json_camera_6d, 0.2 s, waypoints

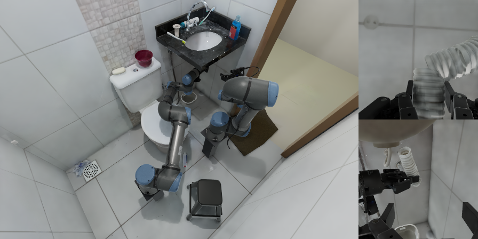R 366 -369 1315, -38 -57 73, 92 -34 21, 87. L 241 -497 1500, 60 -59 53, -80 -48 37, 41. Camera 1570, -1 -56 -83
{"right": {"position": [0.366, -0.369, 1.315], "rotation": [-0.125, -0.750, -0.650, 0.916, -0.339, 0.215], "gripper": 0.087}, "left": {"position": [0.241, -0.497, 1.500], "rotation": [-0.042, 0.647, 0.762, -0.796, -0.482, 0.366], "gripper": 0.041}}

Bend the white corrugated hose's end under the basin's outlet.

{"right": {"position": [0.366, -0.369, 1.315], "rotation": [-0.126, -0.750, -0.649, 0.916, -0.339, 0.215], "gripper": 0.087}, "left": {"position": [0.222, -0.487, 1.500], "rotation": [0.088, 0.600, 0.795, -0.837, -0.389, 0.386], "gripper": 0.000}}
